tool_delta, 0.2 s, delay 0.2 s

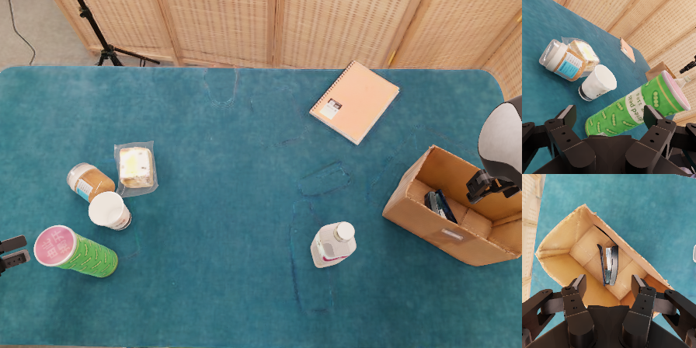R 410 613 214, 1 100 -8, -98 0 -18, 58. L -446 684 130, 80 39 45, 58 -69 -43, 84. Camera 823, 0 93 38, 100 0 0

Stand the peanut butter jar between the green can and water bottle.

R500500500500500500501 L555454552536453431501
